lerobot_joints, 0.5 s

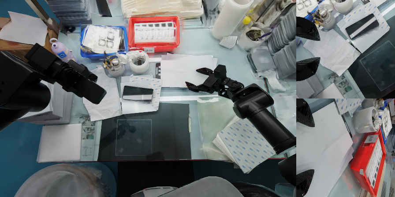R joints -33 -44 51 -70 -41 7 26, 583 -206 32, 59 59 -54, 71 -71 0, 92. L joints 94 113 100 -121 -9 18 -89, 442 251 276, 13 0 -99, -79 61 -11, 38. Camera 211 26 849, 29 1 -96, -4 -100 -2
{"right_j1.pos": -33.5, "right_j2.pos": -44.1, "right_j3.pos": 50.8, "right_j4.pos": -70.2, "right_j5.pos": -40.8, "right_j6.pos": 6.8, "right_j7.pos": 26.3, "right_grip.pos": 100, "left_j1.pos": 94.2, "left_j2.pos": 112.8, "left_j3.pos": 99.6, "left_j4.pos": -121.2, "left_j5.pos": -8.8, "left_j6.pos": 17.8, "left_j7.pos": -89.1, "left_grip.pos": 41}

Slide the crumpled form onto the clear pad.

{"right_j1.pos": -29.5, "right_j2.pos": -57.8, "right_j3.pos": 47.1, "right_j4.pos": -87.9, "right_j5.pos": -48.1, "right_j6.pos": 12.0, "right_j7.pos": 23.2, "right_grip.pos": 100, "left_j1.pos": 94.2, "left_j2.pos": 112.8, "left_j3.pos": 99.6, "left_j4.pos": -121.2, "left_j5.pos": -8.8, "left_j6.pos": 17.8, "left_j7.pos": -89.1, "left_grip.pos": 40}
